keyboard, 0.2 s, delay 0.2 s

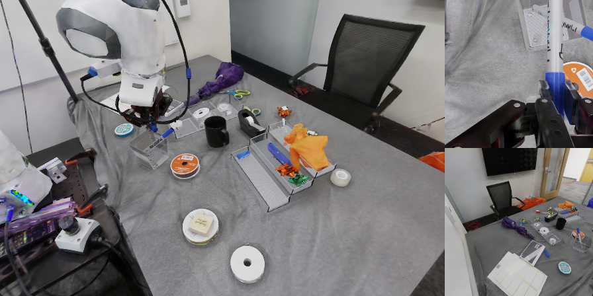R -224 382 531, -25 93 26, 73 0 68, 17. Camera 615, -4 67 74, 100 6 0

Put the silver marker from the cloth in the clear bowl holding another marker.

> a6 w2 x17
